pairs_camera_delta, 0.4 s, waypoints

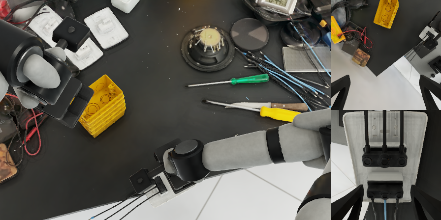R 27 154 1145, 1 41 91, -47 -80 36, 60. L -185 -22 794, -3 17 98, 88 48 -6, 89. Camera 1136, 0 -41 -91

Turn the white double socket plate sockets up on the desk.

R: position x=-3 y=+3 z=+1 rotation rx=-0.1 ry=-0.5 rz=+0.2 grip=-30
